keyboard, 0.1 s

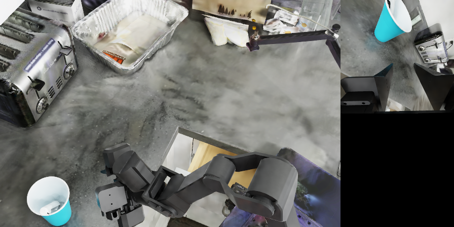R -149 910 435, -66 61 44, -18 -69 70, 47. Camera 1022, 0 82 57, 100 0 0

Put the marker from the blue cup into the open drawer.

> a8 r12 s17 k2 j5 x1
